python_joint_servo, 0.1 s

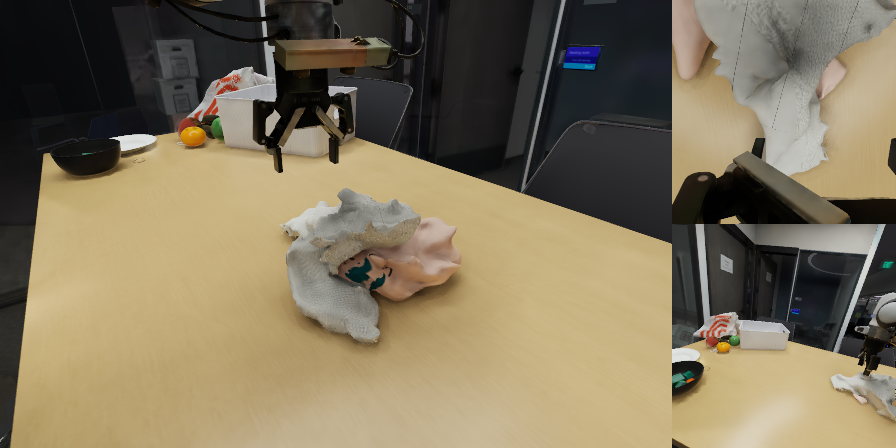R joints 4 11 1 -113 -2 124 -57, 585 48 151, -4 -2 -100, -89 46 3, 88. Camera 163 -325 344, 70 54 -46, 59 -81 -3
arm.servo_j([0.065, 0.198, 0.022, -1.977, -0.028, 2.163, -0.994])
arm.gripper.move(0.088)

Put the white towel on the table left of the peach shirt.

arm.servo_j([0.050, 0.238, 0.023, -1.937, -0.015, 2.190, -1.067])
